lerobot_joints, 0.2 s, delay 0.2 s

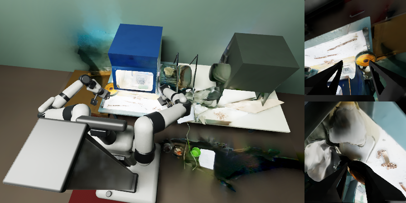R joints -60 36 -79 -76 -113 -53 -10, 466 -233 54, 22 -15 -96, -57 78 -25, 38. L joints -21 65 -18 -120 -77 -76 -41, 409 253 142, 21 -4 -98, 31 95 3, 69. Camera -180 -204 1112, 52 7 -85, 13 -99 0
{"right_j1.pos": -60.1, "right_j2.pos": 36.1, "right_j3.pos": -78.8, "right_j4.pos": -75.5, "right_j5.pos": -112.8, "right_j6.pos": -53.3, "right_j7.pos": -9.6, "right_grip.pos": 43, "left_j1.pos": -20.9, "left_j2.pos": 65.0, "left_j3.pos": -17.6, "left_j4.pos": -119.6, "left_j5.pos": -77.3, "left_j6.pos": -76.0, "left_j7.pos": -40.9, "left_grip.pos": 77}

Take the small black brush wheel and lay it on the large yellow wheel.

{"right_j1.pos": -66.4, "right_j2.pos": 42.7, "right_j3.pos": -83.2, "right_j4.pos": -89.1, "right_j5.pos": -111.8, "right_j6.pos": -52.2, "right_j7.pos": -12.0, "right_grip.pos": 0, "left_j1.pos": -23.3, "left_j2.pos": 61.9, "left_j3.pos": -19.4, "left_j4.pos": -127.4, "left_j5.pos": -89.4, "left_j6.pos": -80.6, "left_j7.pos": -31.0, "left_grip.pos": 86}
